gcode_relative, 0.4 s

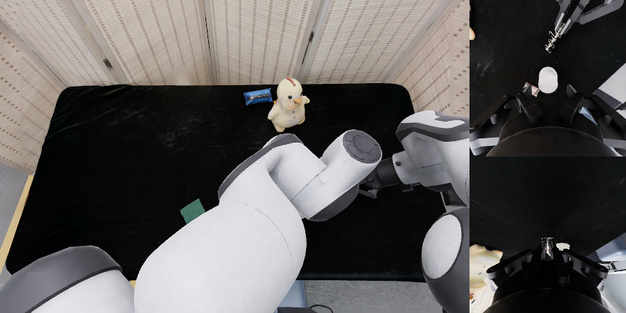R 479 -346 68, -4 65 -75, -100 -4 2, 10. L 413 -210 128, -2 1 -100, -78 -63 1, 80. Camera 225 -7 843, 40 2 -92, 3 -100 -1

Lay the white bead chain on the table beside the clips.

T1 G91 G1 X-27.9 Y-49.4 Z-17.0 A-0.1 B0.2 C0.1 S0.0
T2 G91 G1 X2.1 Y0.7 Z0.9 A0.2 B0.3 C-0.4 S79.9
